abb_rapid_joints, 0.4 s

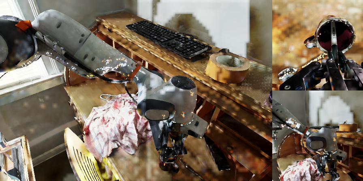R joints 9 38 -34 -100 26 136 -12, 636 -251 113, 6 -7 -100, 42 91 -3, 15. Camera 298 -472 730, 42 65 -63, 84 -55 0
MoveAbsJ [9.1,38.1,-34.1,-100.2,26.1,136.3,-12.4], vmax, fine, tool0;
g_MoveTo 14.8;

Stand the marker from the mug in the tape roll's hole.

MoveAbsJ [9.0,38.4,-34.0,-100.5,27.4,137.8,-14.2], vmax, fine, tool0;
g_MoveTo 0.2;
